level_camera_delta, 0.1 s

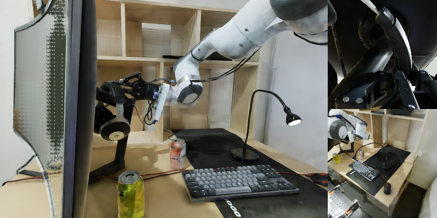R -178 5 573, -89 -18 -42, 27 -95 -16, 16. Camera 351, 0 15 99, 100 -1 0

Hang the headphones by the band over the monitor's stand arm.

R496515497504496499484
